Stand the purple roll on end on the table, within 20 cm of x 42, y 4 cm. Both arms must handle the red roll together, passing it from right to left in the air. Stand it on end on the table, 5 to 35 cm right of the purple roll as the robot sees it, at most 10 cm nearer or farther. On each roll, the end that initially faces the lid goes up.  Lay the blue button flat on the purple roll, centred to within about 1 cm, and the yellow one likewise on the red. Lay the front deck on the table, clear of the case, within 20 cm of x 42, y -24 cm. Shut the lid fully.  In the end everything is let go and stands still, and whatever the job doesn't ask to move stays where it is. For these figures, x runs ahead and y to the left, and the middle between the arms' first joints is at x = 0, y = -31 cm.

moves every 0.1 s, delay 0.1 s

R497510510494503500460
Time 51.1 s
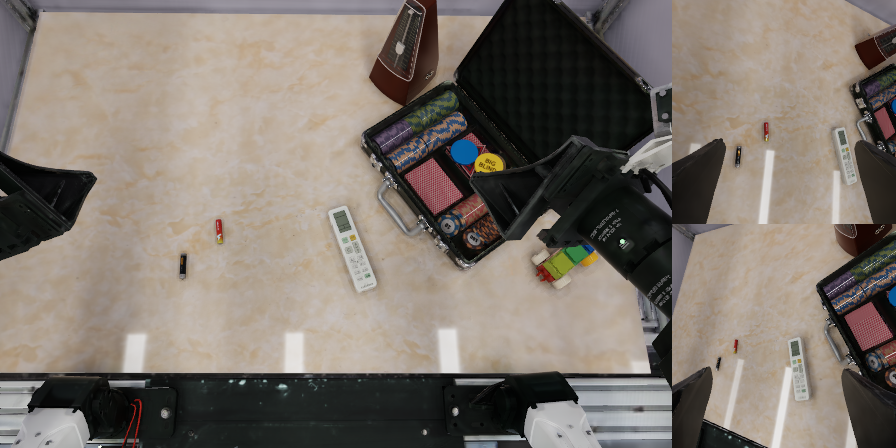C572 R543609298460537584585550518094 L425616299514543589587452509094

R494521520488507501460
R489537535479512501460
R488547546473518501477
R489550552470522501481
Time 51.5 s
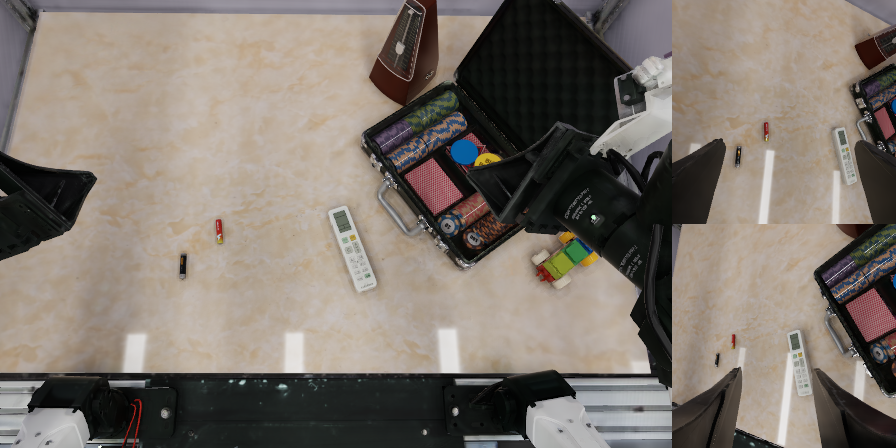C572 R539620305464553577585552505042 L425616299514543589587452509094

R490545553471525501491
R491537552473525502500
R490531551475525502500
R489533550474525502500
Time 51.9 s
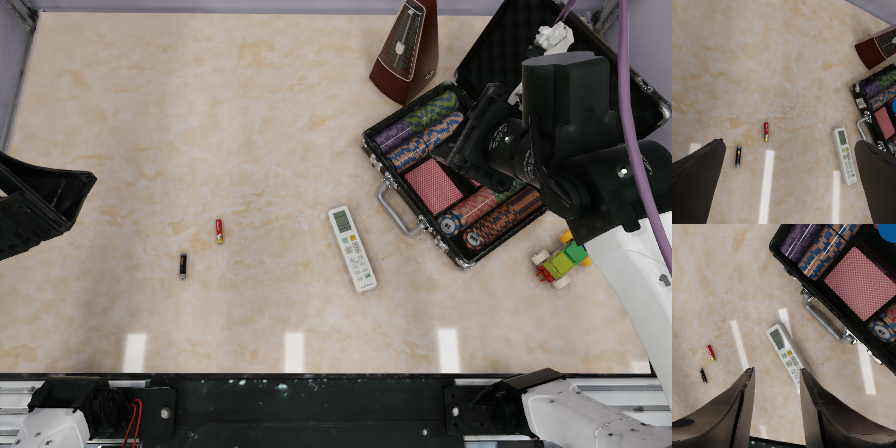C572 R534639322479578559584546469034 L425616299514543589587452509094

R487538549472524502500
R486541545471523502500
R486540541471522501500
R489535533473520501500
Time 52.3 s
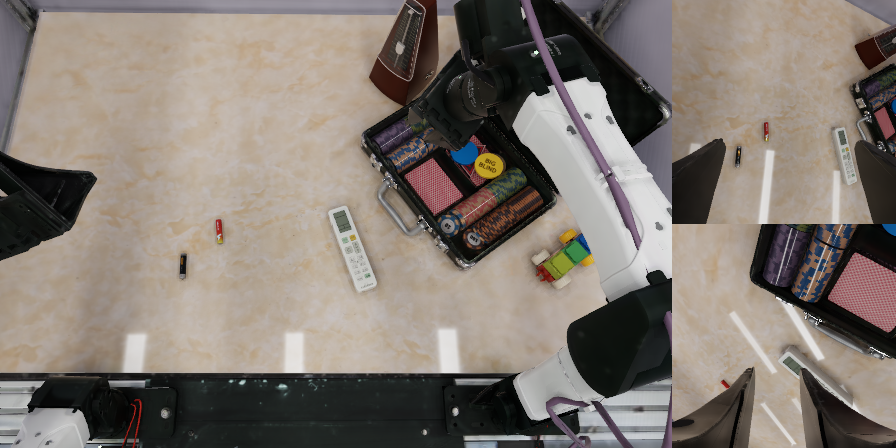C572 R529655340488592537574533441034 L425616299514543589587452509094

R491530527474519500500
R497528517477516500500
R500527512478513500500
R507531502480510499500
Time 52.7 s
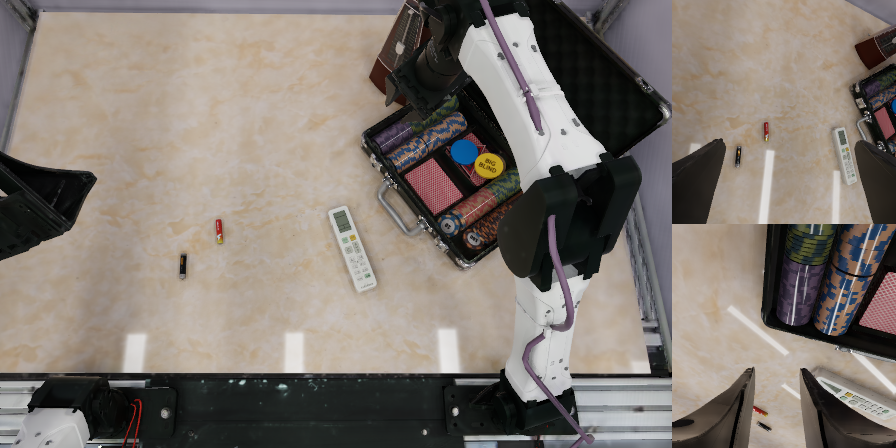C572 R525667352492598519564520426034 L425616299514543589587452509094

R513533500482507498500
R514523493487505498500
R510508491491503499500
R505495490495502500500
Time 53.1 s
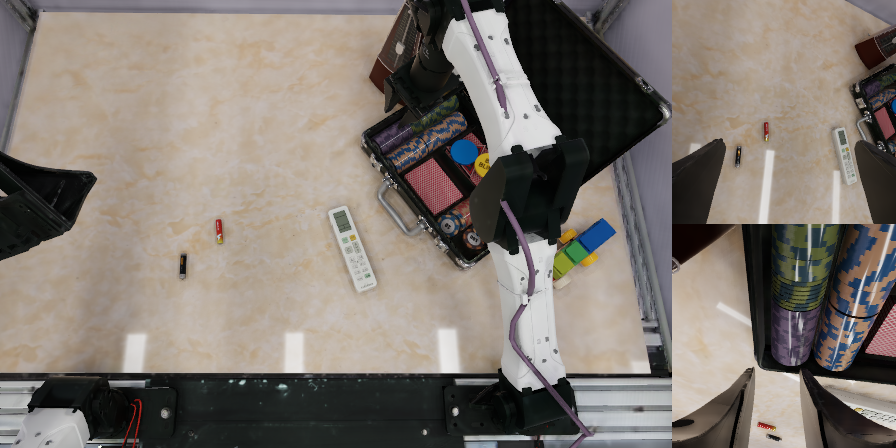C572 R527677354494600507560509421034 L425616299514543589587452509094

R502491492497501500500
R502491494
R502491495
R502493496
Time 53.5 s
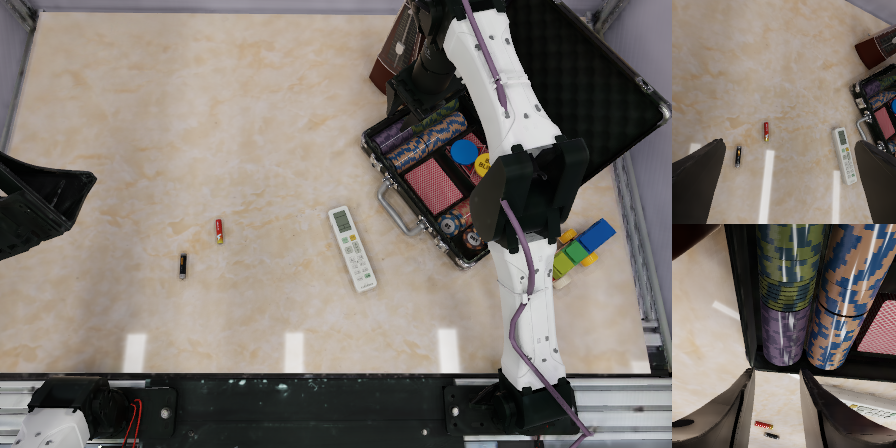C572 R527676353495600505560508420034 L425616299514543589587452509094

R502496496
R501496498
R501498500
R501498501
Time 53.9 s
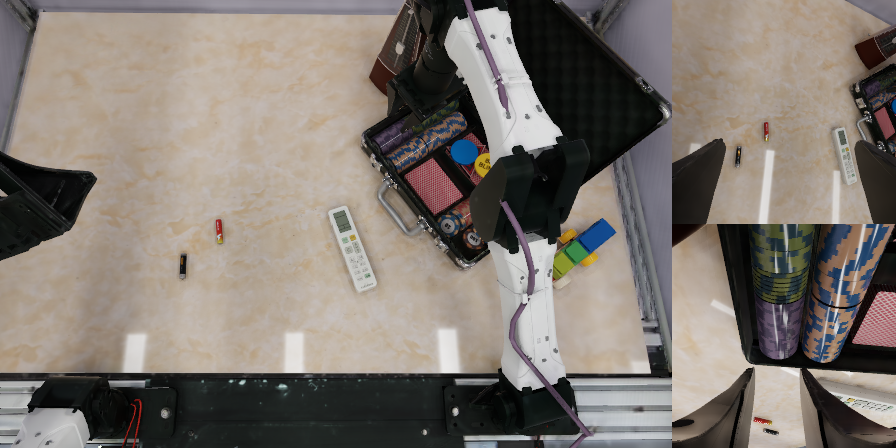C572 R528675352495600503560506420034 L425616299514543589587452509094

R501498502
hold
hold
hold
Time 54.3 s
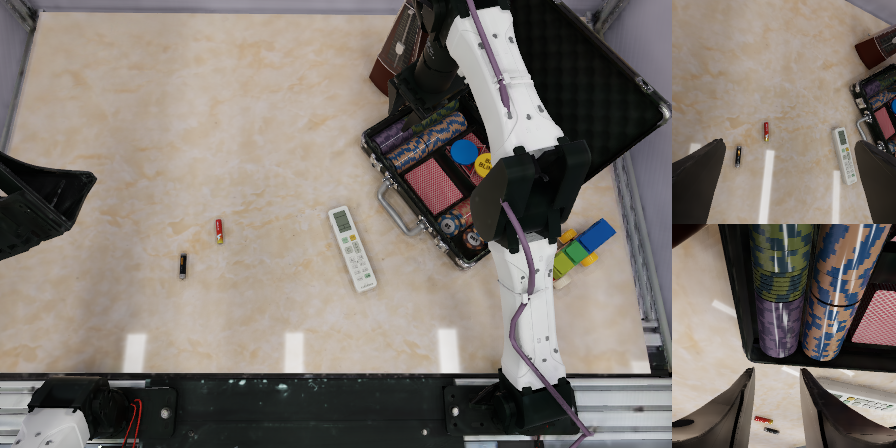C572 R528675352494600504559507420034 L425616299514543589587452509094

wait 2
R501508501
R502515502500501499500
R503523502
R504524503499501499500
R504515505
R503510506
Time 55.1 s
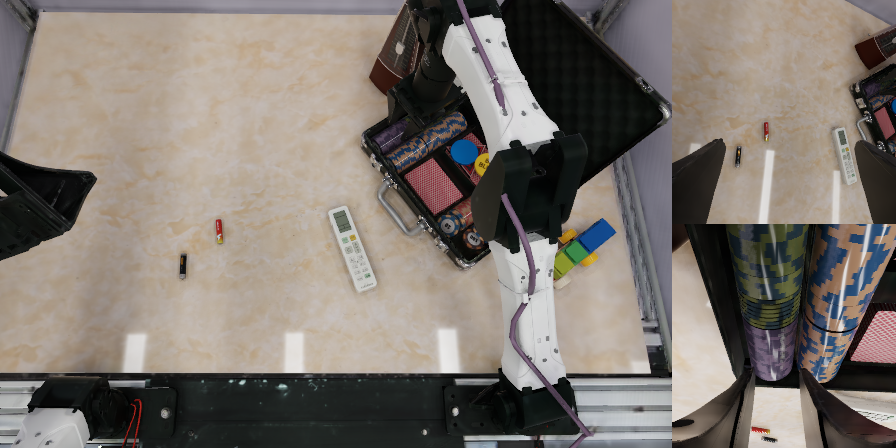C572 R529681352495600502559504419034 L425616299514543589587452509094

R502513504
R501513501
R501513500
R501511501
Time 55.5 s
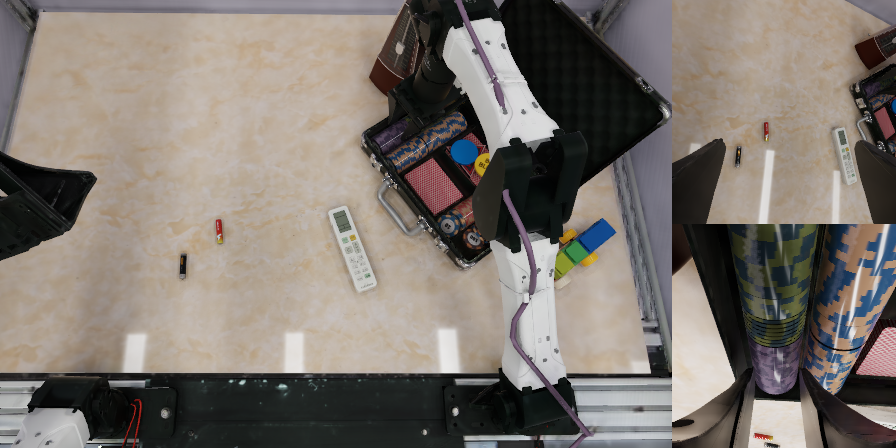C572 R529684353495600503558505419034 L425616299514543589587452509094

R501512500
R501511500501500499507
R501511500501500499507
R501512500501500499506
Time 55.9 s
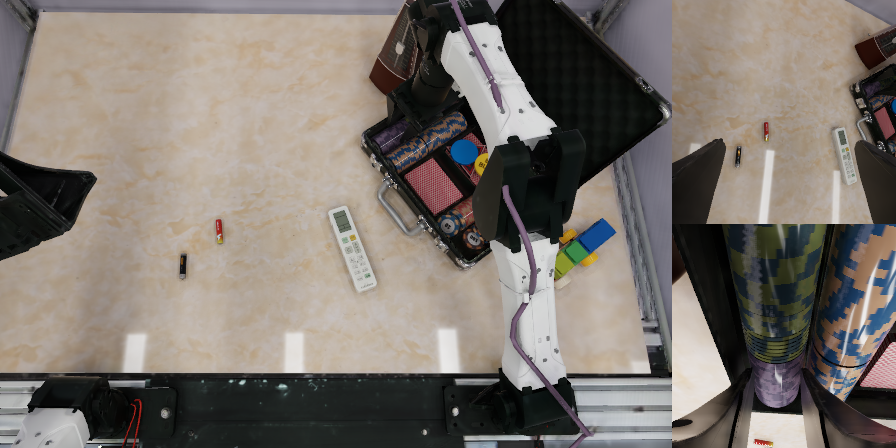C572 R529688353495600502558505419040 L425616299514543589587452509094

R501507499
R502505498
R502502498
R502501497
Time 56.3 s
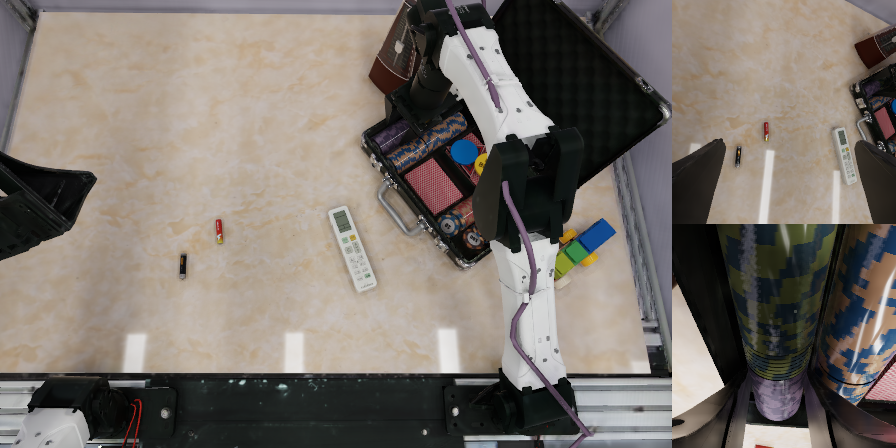C572 R529689354495600503558505419040 L425616299514543589587452509094

R502501497
R502501497
R502501498
R502501497
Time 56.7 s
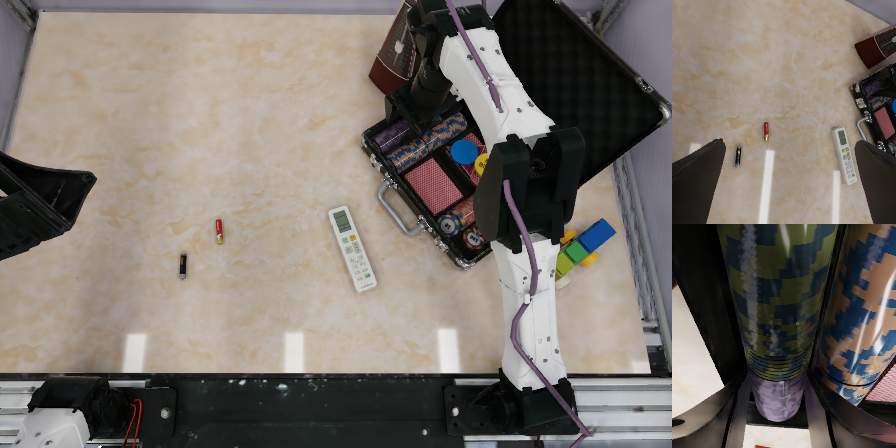C572 R529689354495600504558506419040 L425616299514543589587452509094

R502501497
R502501497
R502501497
R502501497
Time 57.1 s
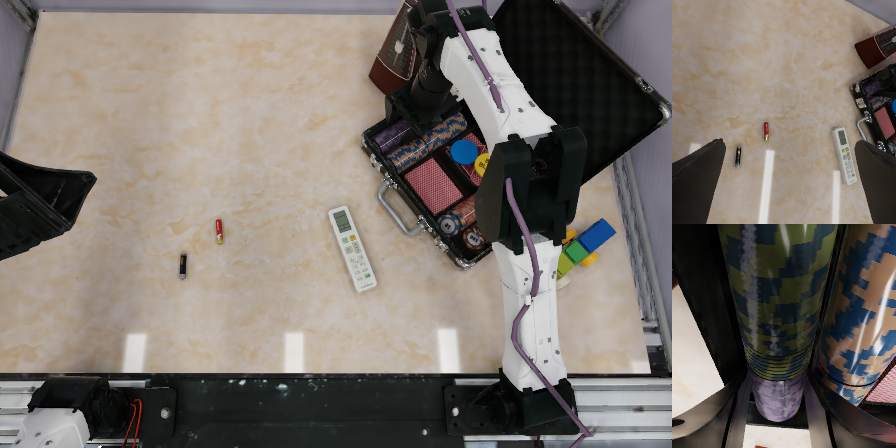C572 R529689354494600504558507419040 L425616299514543589587452509094

R502501497
R502501498
R502501498
R502501498
R502501498
R502501498
R502501498
R502501498
R502501498
R502501498499500499460
R502501498499500499460
R501501498499500500463
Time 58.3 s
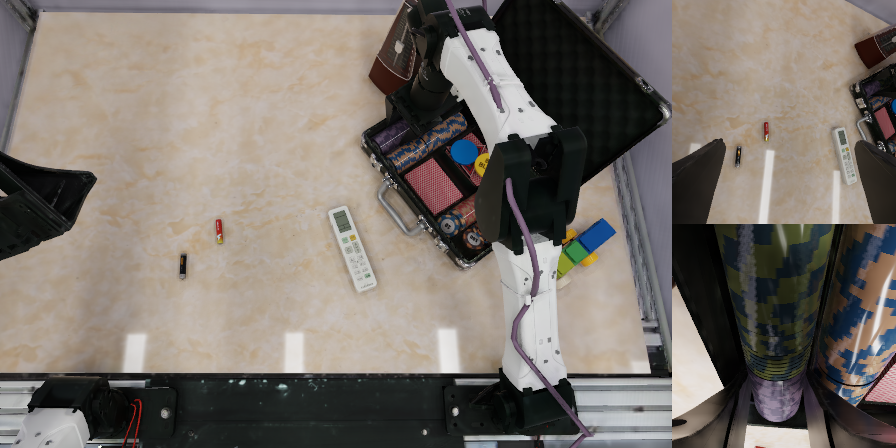C572 R529689354495600504558506419039 L425616299514543589587452509094

R501501498499500500463
R501501498499500500463
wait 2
R501484499501500500490
R501468499503500501490
R501450499505500501490
R500434499507500502490
R492425498513496504490
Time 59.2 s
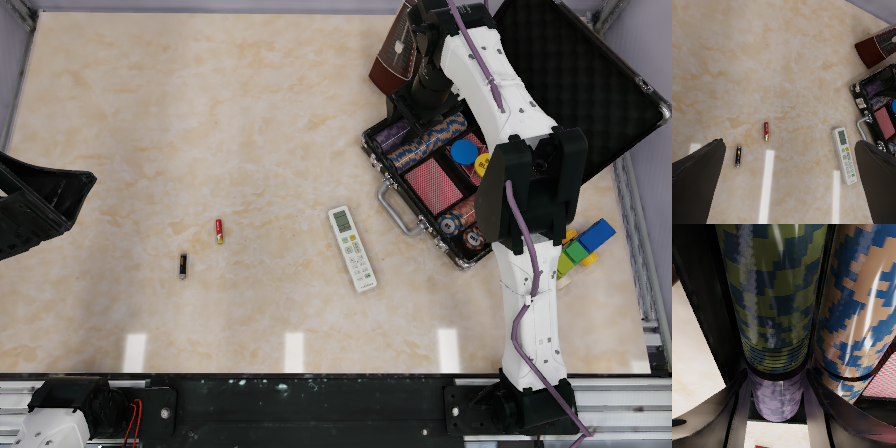C572 R530686353497600503558504419039 L425616299514543589587452509094

R482421499520491506490
R465430502530484509490
R450441505536478511490
R435456508541472512490
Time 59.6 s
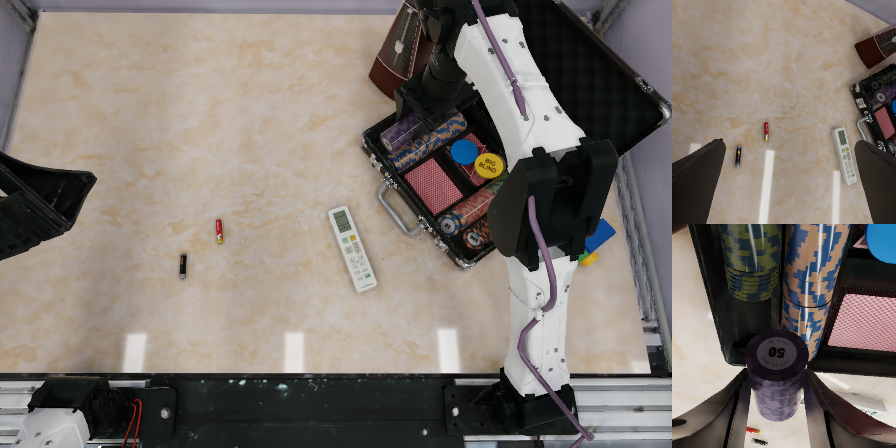C572 R530672345500599512565509424039 L425616299514543589587452509094

R427463517544469514490
R426465524547468515490
R427461528549468516490
R427455529551468517490
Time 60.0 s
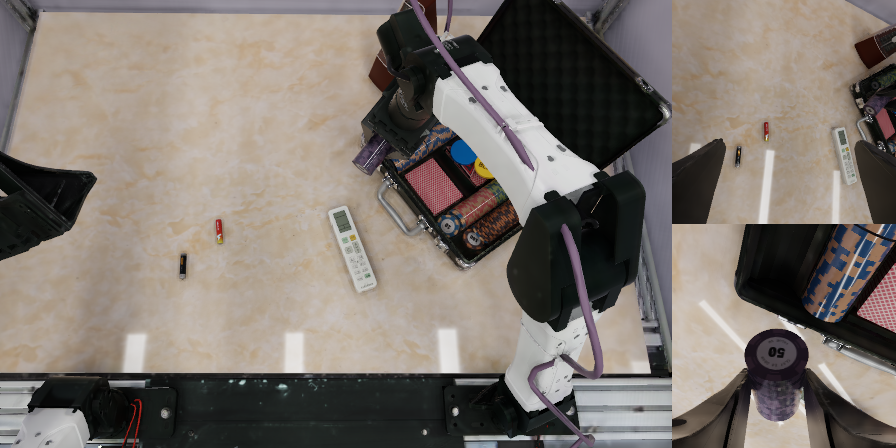C572 R515673338490594532583526451039 L425616299514543589587452509094

R425448529552468518490
R422444527553467519490
R420442526553466519490
R419441523553465520490
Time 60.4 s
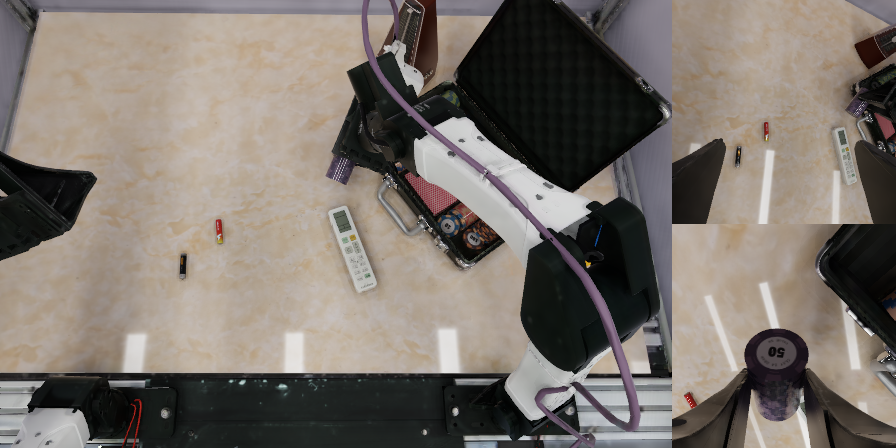C572 R501675336474581552591539486039 L425616299514543589587452509094

R418438520552464520490
R417435517553464521490
R415432514553463522490
R415434510553462523490
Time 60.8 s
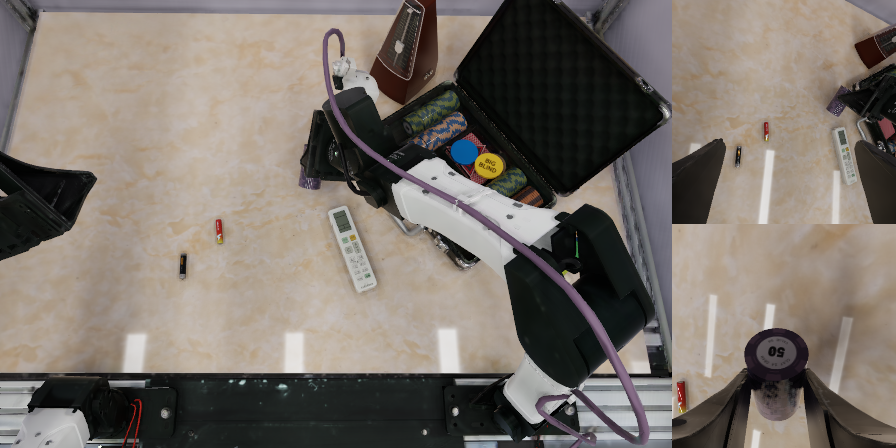C572 R487675336454563562588541524039 L425616299514543589587452509094

R415440506552461522490
R417449502550460520490
R420453496549460519490
R421451492550460520490
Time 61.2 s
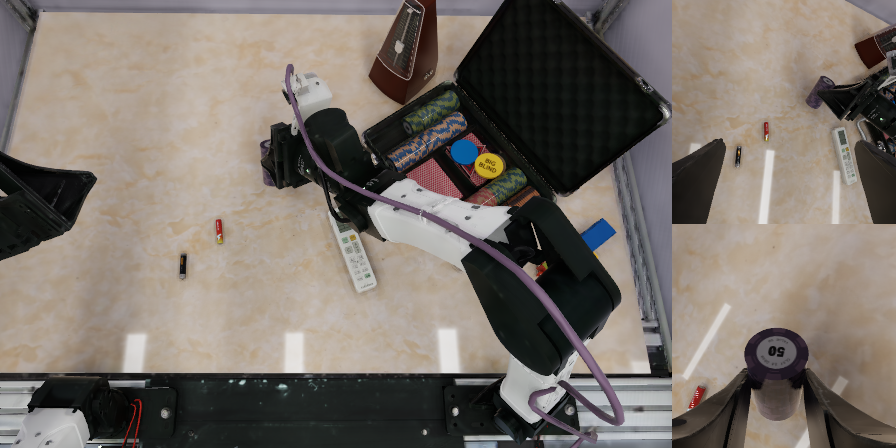C572 R470677335432542560573533560039 L425616299514543589587452509094

R421445489551459521490
R424445491549462522490
R428447493547465523490
R440462492538472521490
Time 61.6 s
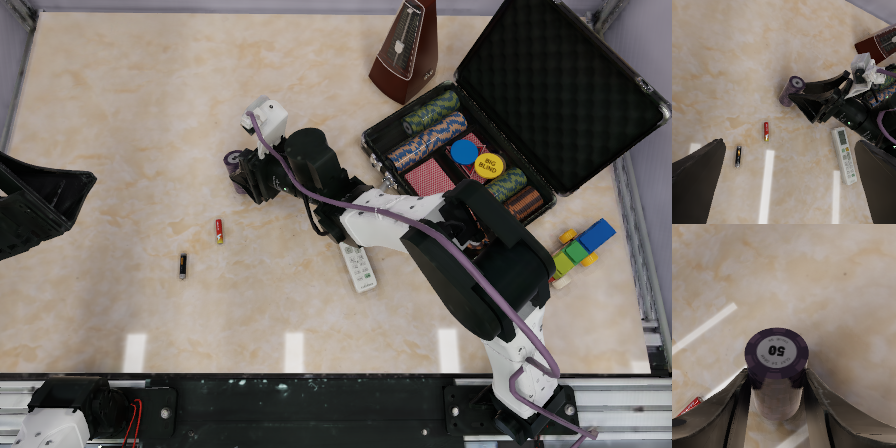C572 R454681334415525546550517585039 L425616299514543589587452509094

R452475493531477519490
R466475492524483516490
R475474491518486513490
R482474488514488511490
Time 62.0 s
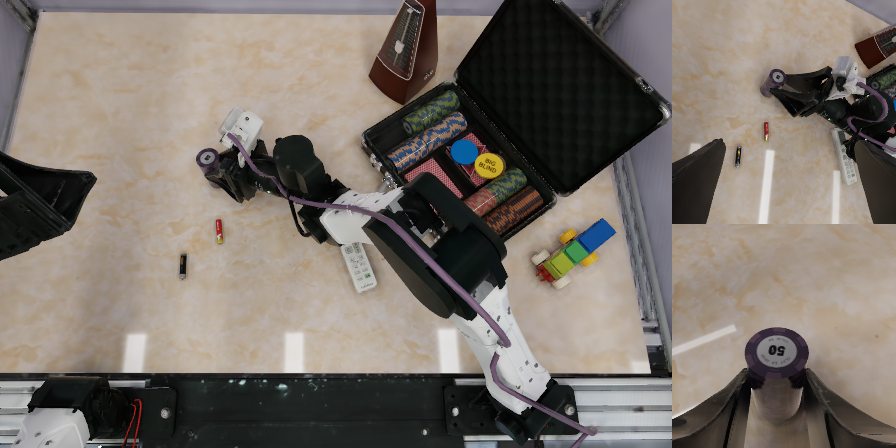C572 R446681335409511539540506591039 L425616299514543589587452509094

R483473488512489510490
R483473489512489510490
R483473489511490510490
R484473489511490510490
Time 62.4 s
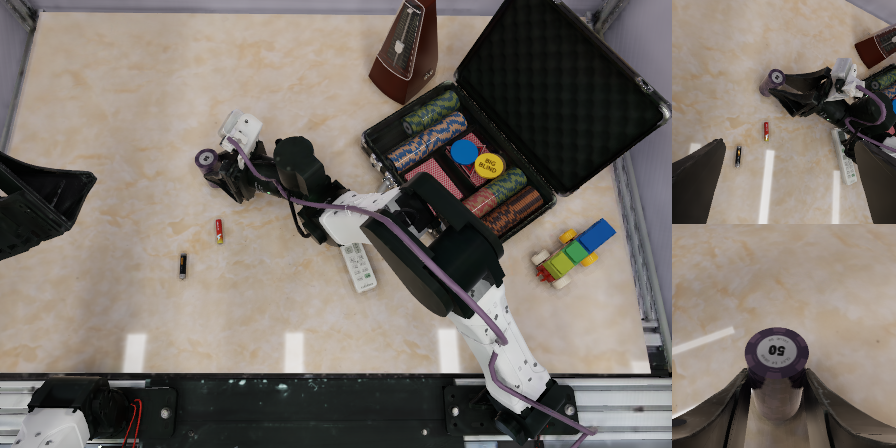C572 R446681334408509538538505592039 L425616299514543589587452509094

R487473490509492509490
R490474493509494509490
R494474498508496508490
R497474503507499508490
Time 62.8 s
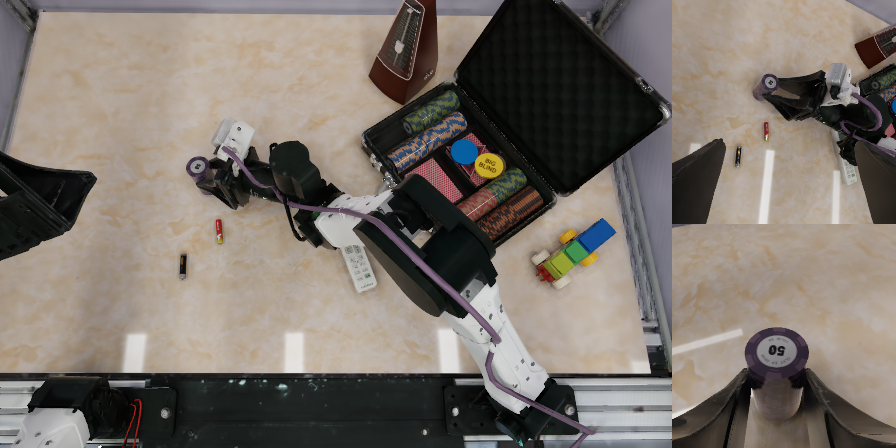C572 R442682330405507530530504595039 L425616299514543589587452509094

R499474507507501507490
R500476508506502506490
R501481508504502505490
R502487506503502503490
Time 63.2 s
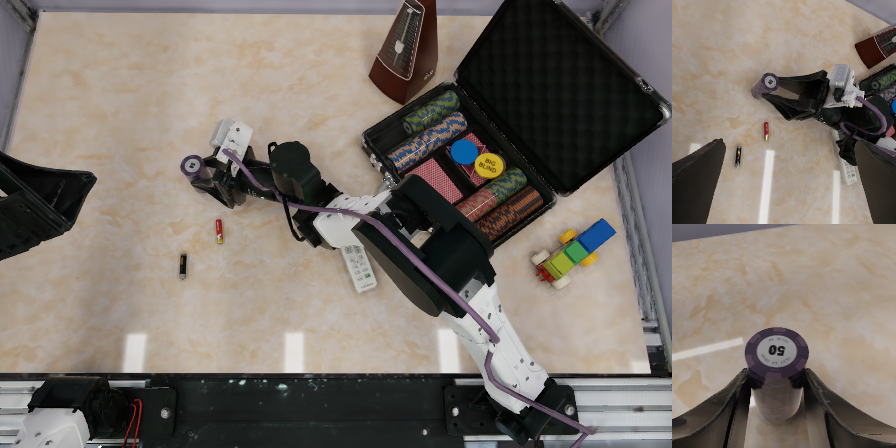C572 R441677330404501529529501596039 L425616299514543589587452509094

R503492505
R502495503
R502497502
R502498502
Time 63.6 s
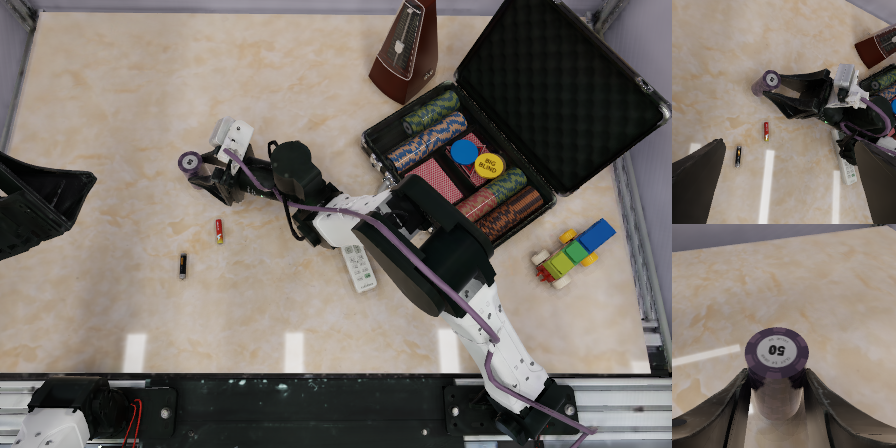C572 R441676331404499530530500596039 L425616299514543589587452509094

R501498501
R501498501
R501498501
R501498501
R501498501
R501498501
R501503501
R501508501
R501513500
R501516500
R501517500
R501521500
R501525500
R501527500
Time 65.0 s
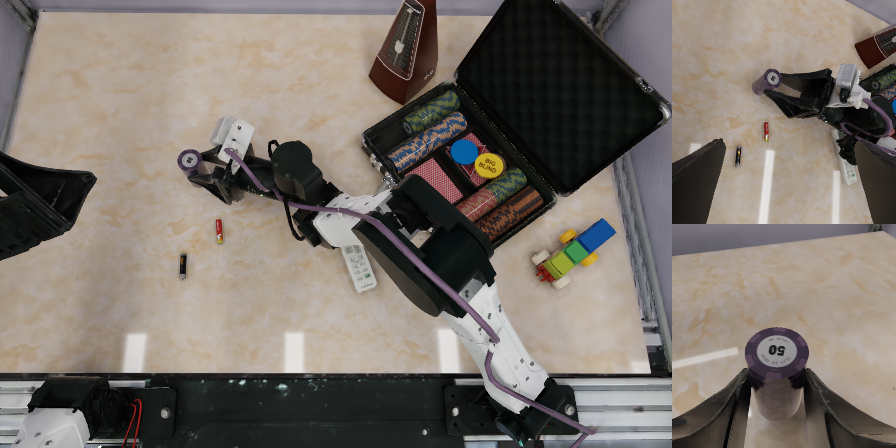C572 R441675331405497530530498595039 L425616299514543589587452509094

R501531499498500498490
R501534499497500497490
R500532499497500498490
R501529499497500498490
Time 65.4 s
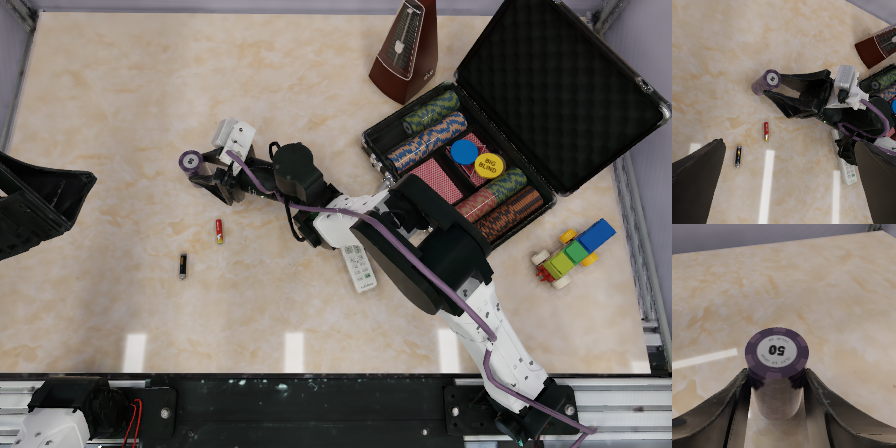C572 R441677331405497530530499595039 L425616299514543589587452509094

R500526499
R500523499
R500523499
R500523499
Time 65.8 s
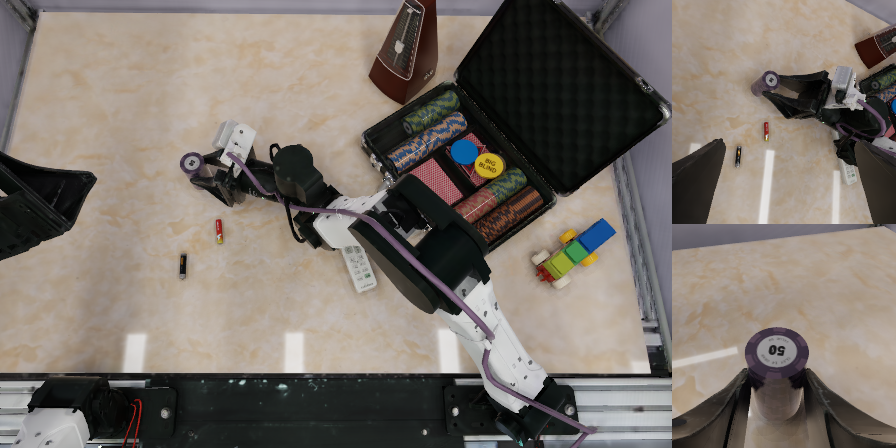C572 R441678331405497530530499595039 L425616299514543589587452509094

R501522499
R500515499
R500506500
R500506500
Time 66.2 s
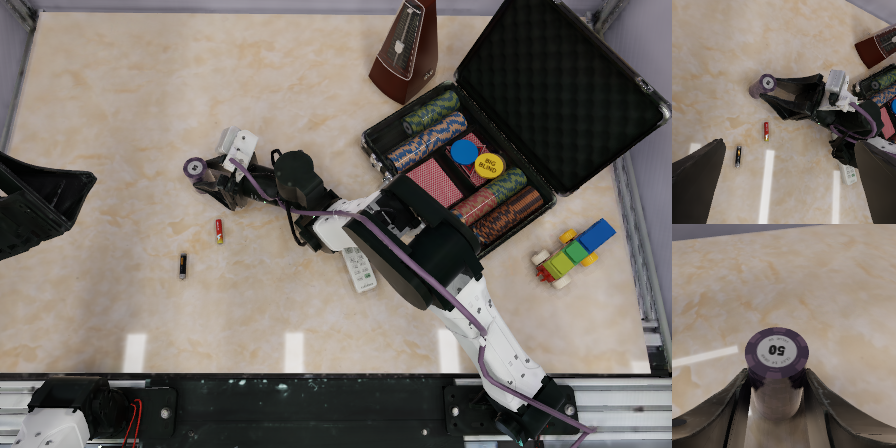C572 R441682331405498530530499595039 L425616299514543589587452509094

R500506500
R501506499
R501506499
R501506499
R501505499
R501505499
R501505499
R501505499
R501505499
R501505499
R501505499
R501505499
R501505499
R501505499
R501505499
R501505499
R500502500499500498529
R499500500499500498528
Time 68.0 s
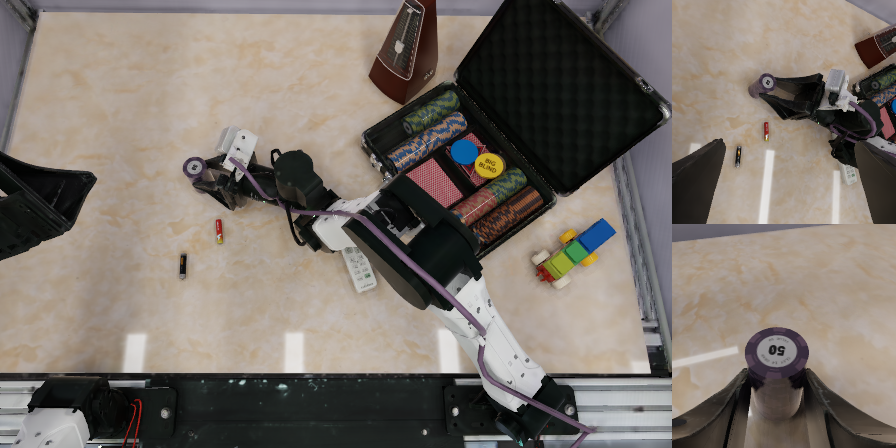C572 R441682331405497530530499595039 L425616299514543589587452509094

R499500500499500498527
R499495501
R511481497503500502500
R522469494504500503500
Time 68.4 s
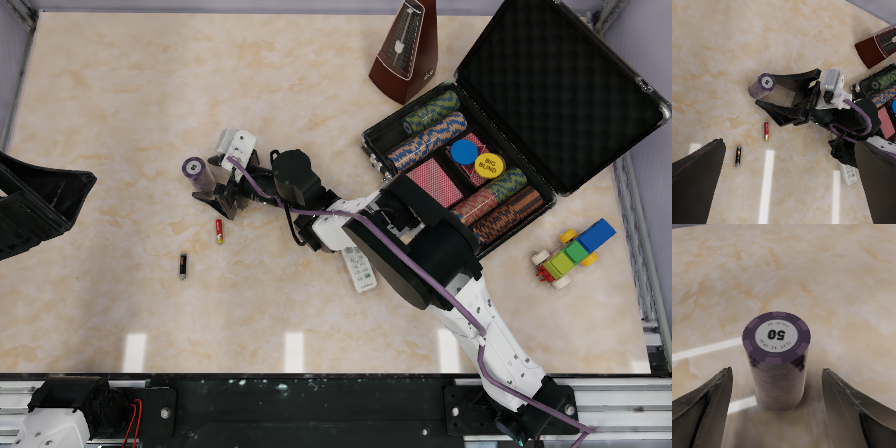C572 R442685331405502530530502595066 L425616299514543589587452509094

R535460490502502503475
R540443490502504505475
R541435492498510506481
R542441493492516505500
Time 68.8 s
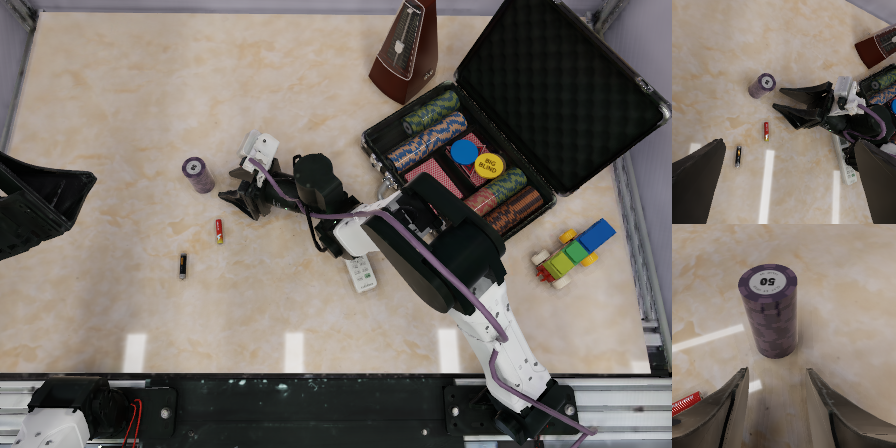C572 R454682328406508534535506593041 L425616299514543589587452509094

R546457493483522502500
R551472495477526498500
R555482497473529496500
R557486498471531495500
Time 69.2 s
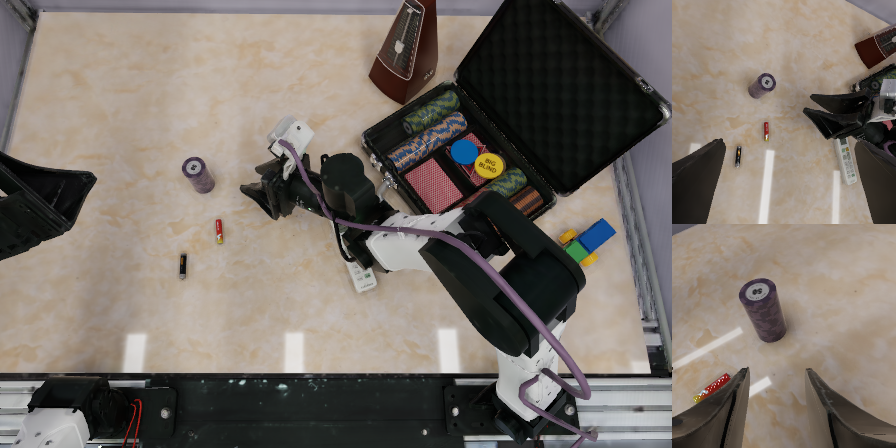C572 R468672325416518551554521581041 L425616299514543589587452509094

R559490497470532495500
R560495494469532494500
R562500491467532493500
R563504489466531492500
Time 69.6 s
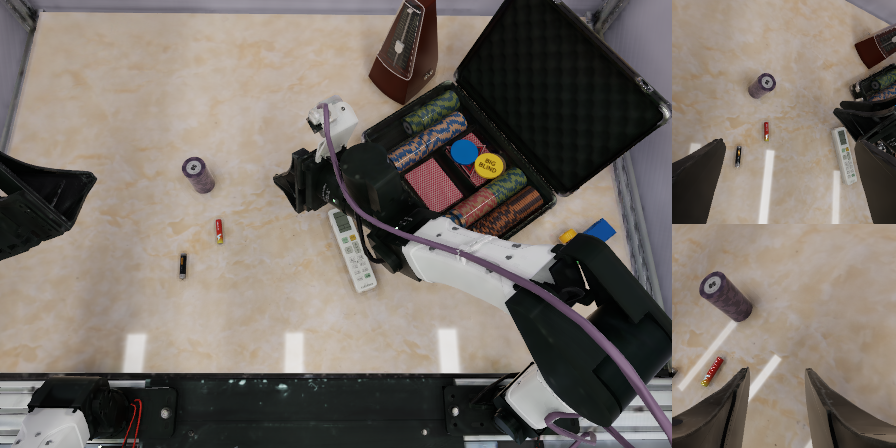C572 R484667326435538566576537554041 L425616299514543589587452509094

R562506488466531492500
R560501489467531493500
R558495490469531493500
R558493488470531494500
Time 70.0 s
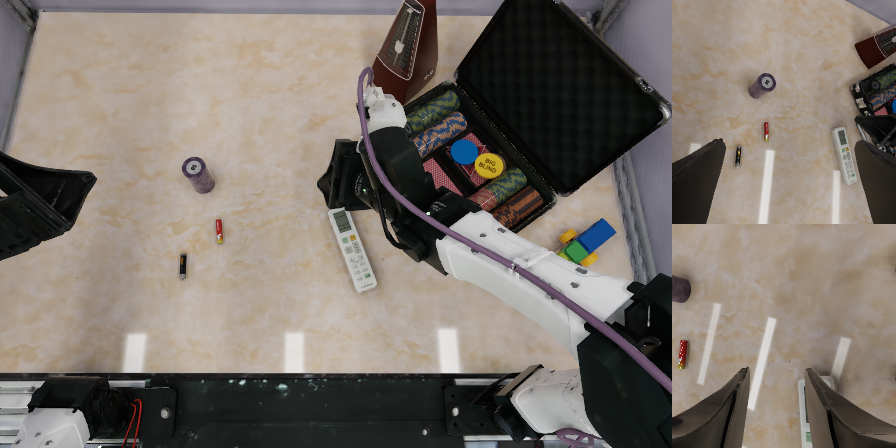C572 R502670323460565564590541515041 L425616299514543589587452509094

R559493486470531493500
R559495484470530493500
R559496482469530493500
R558500482469530493500
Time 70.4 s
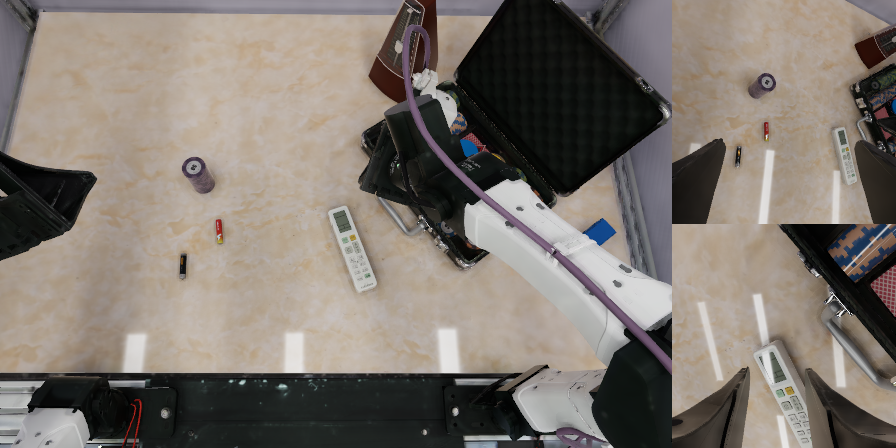C572 R519667322482584552591534476041 L425616299514543589587452509094

R557506480467529492500
R557510478465529491500
R556509476465528492500
R556505476466528492500
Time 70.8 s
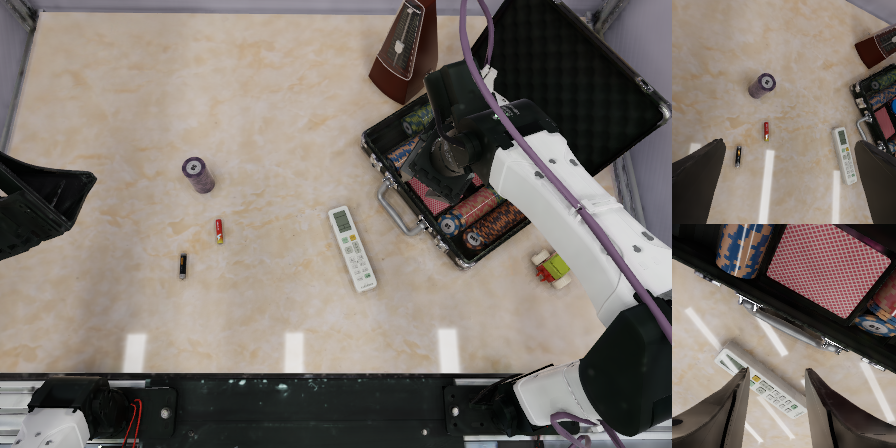C572 R536669321500596526580516442041 L425616299514543589587452509094

R553507477468526492500
R549509478470524493500
R539521484477517494500
R532529489483511495500
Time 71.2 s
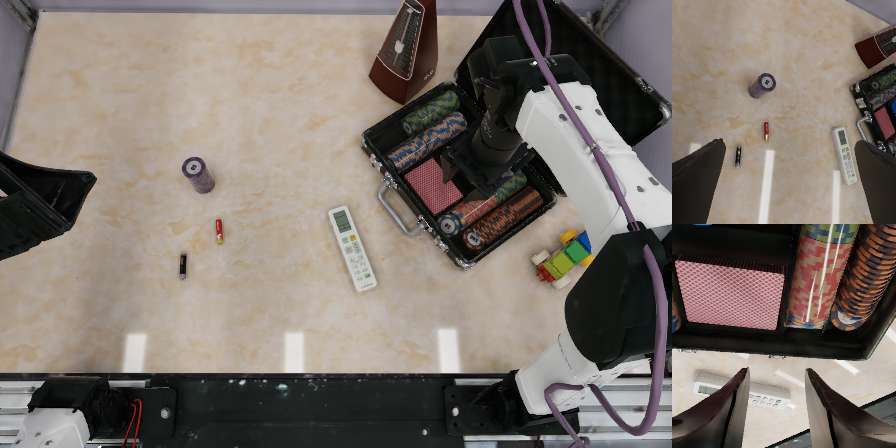C572 R552673319509600498562493422041 L425616299514543589587452509094

R518522492490505497500
R509513494495501498500
R503505494498500498500
R502503494
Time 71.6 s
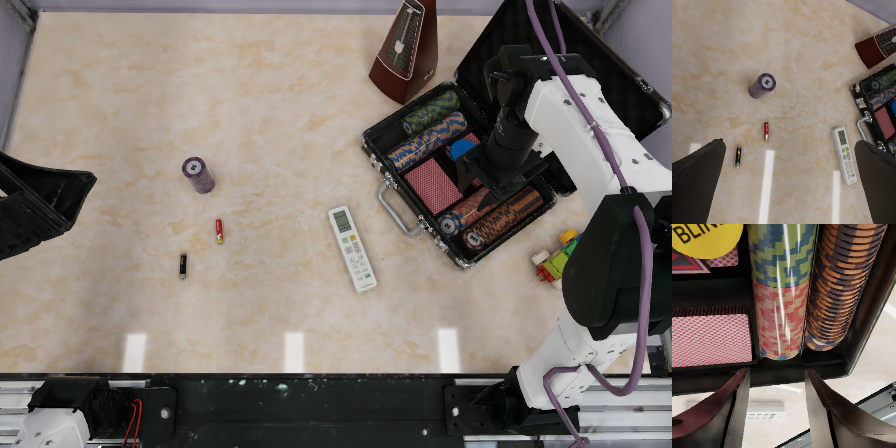C572 R556678318510599491558487420041 L425616299514543589587452509094

R502502493498499498500
R502502493498499498500
R501501494
R501500496
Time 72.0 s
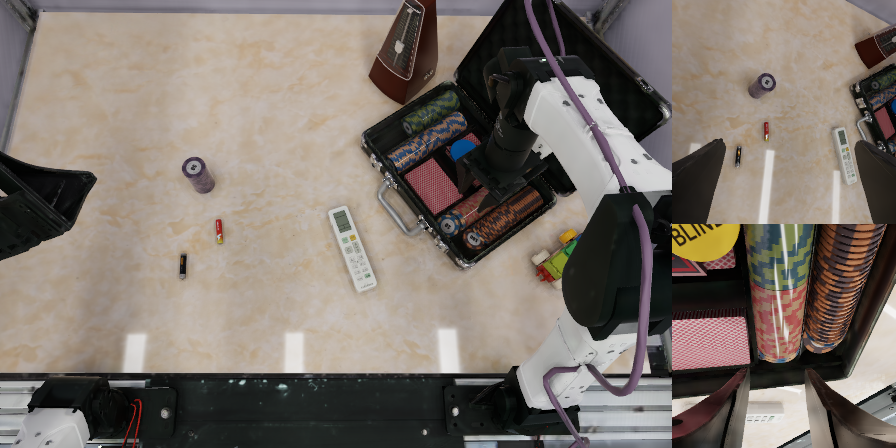C572 R557679317511599490558486420041 L425616299514543589587452509094

R501499498
R501498498
R500498498
R500498499
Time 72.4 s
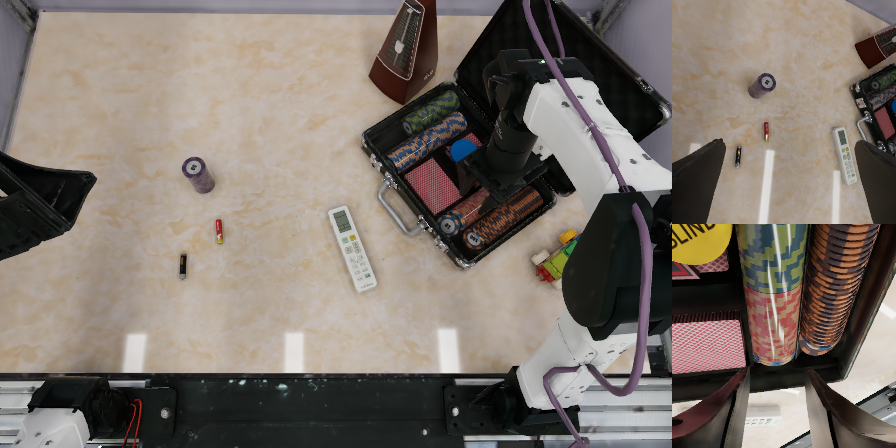C572 R557679317512599489558484420041 L425616299514543589587452509094

R500498499
R500498499
R499498499
R499498499
R500498499
R500498500
R500498500
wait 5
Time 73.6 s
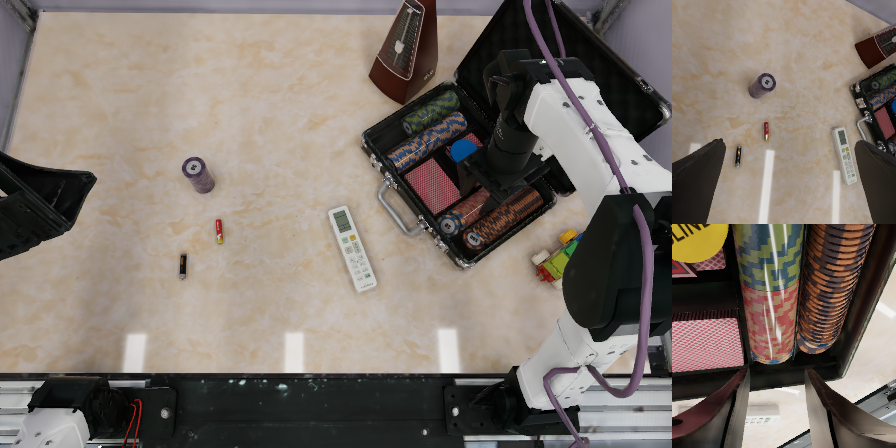C572 R557678316512599489558485420041 L425616299514543589587452509094

hold
R499507502
R499514502
R500514502
R500518503
R500518505
R500517505
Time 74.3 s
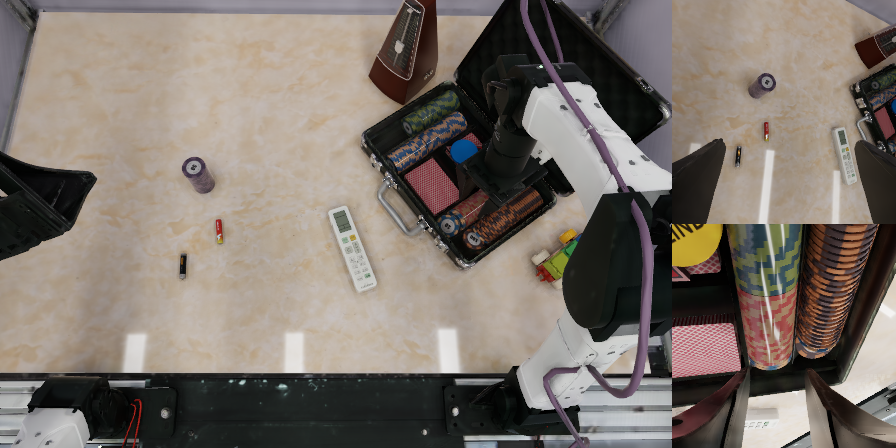C572 R557681316512599489558485420041 L425616299514543589587452509094

R500518504
R500518504
R500519503
R500520502
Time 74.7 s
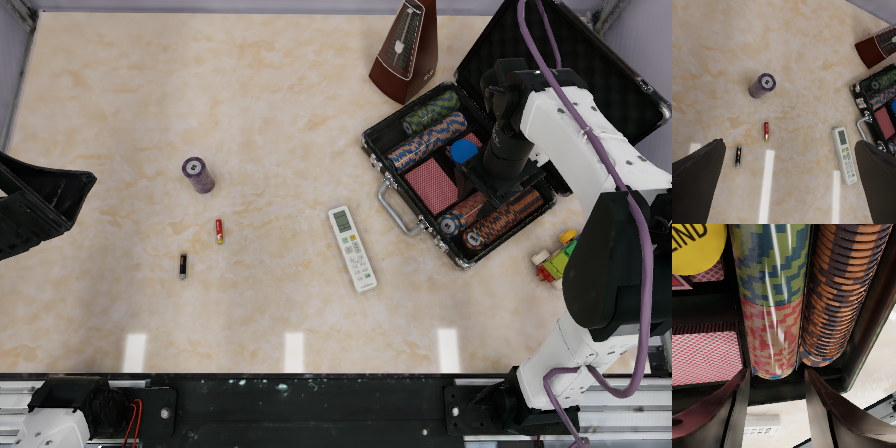C572 R557683316512599491558486420041 L425616299514543589587452509094

R500521502
R500522502
R500519503
R500517502
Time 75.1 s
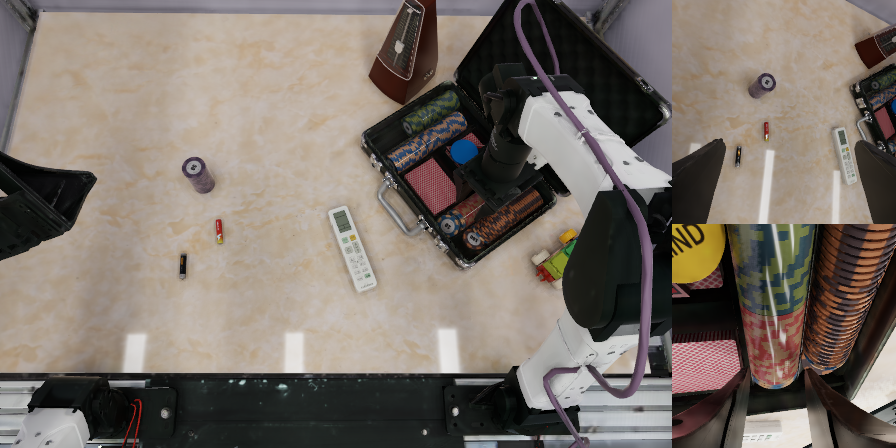C572 R557685316512599491558486420041 L425616299514543589587452509094

R500516502
R500515501
R500515501497500500500
R500515500497500500500
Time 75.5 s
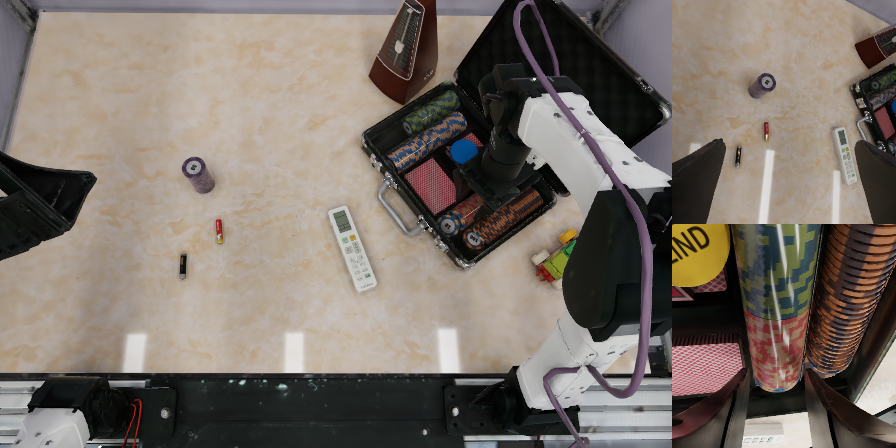C572 R557685317511599492558487420041 L425616299514543589587452509094

R500513500
R500508500
R500502501
hold
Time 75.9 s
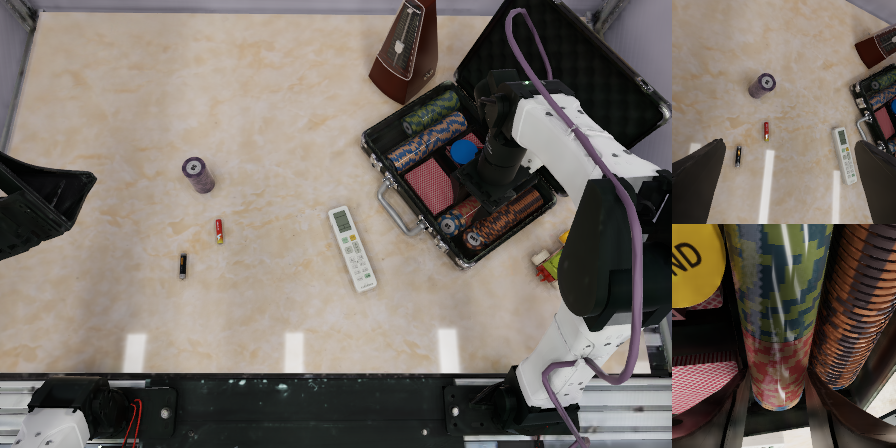C572 R557689317512599489558485420041 L425616299514543589587452509094

hold
hold
R500499500500500500460
R500499500500500500460
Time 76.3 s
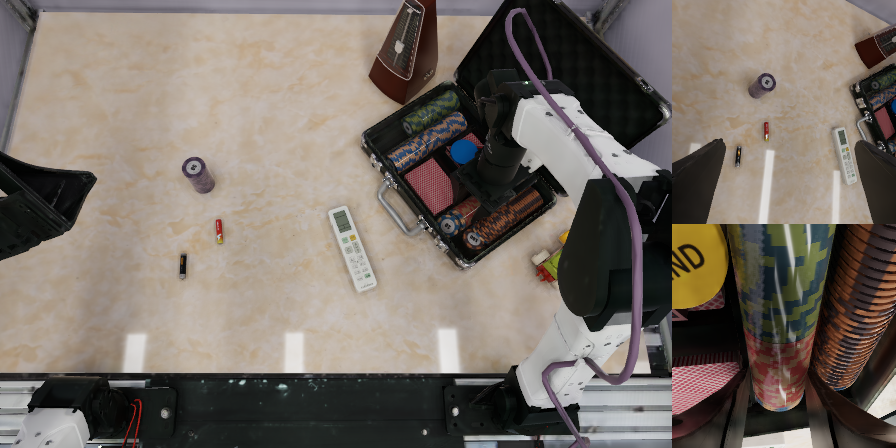C572 R557689316512599489558484420038 L425616299514543589587452509094

R500499501500501500463
R500499501500501500463
R500499501500501500463
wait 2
R500484501
R500468501
R500451501
R500439501
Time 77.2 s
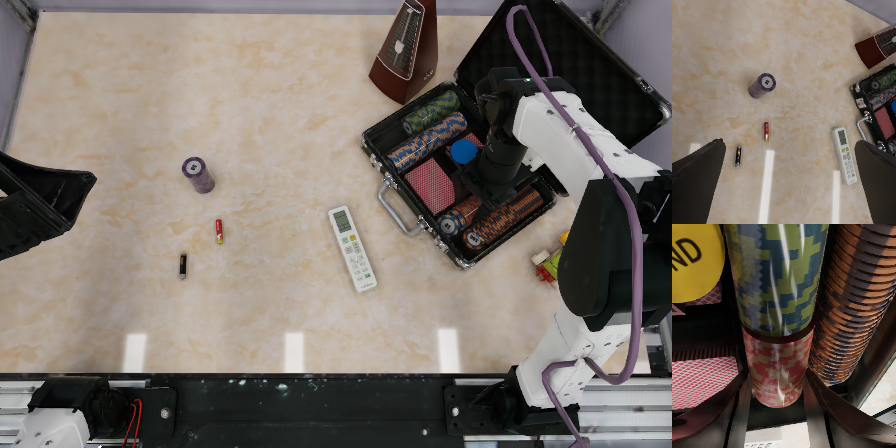C572 R557685317512599488558483421038 L425616299514543589587452509094

R494436499505496499490
R489437497508492497490
R478446496515485493490
R469454498521478490490
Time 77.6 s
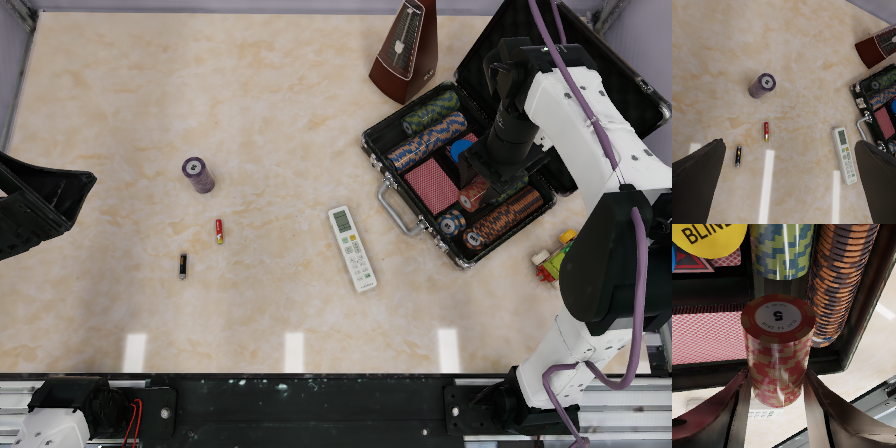C572 R555672319513599493561486422038 L425616299514543589587452509094

R462464502526473488490
R463474505529471487490
R466481510530472486490
R467483516532472485490
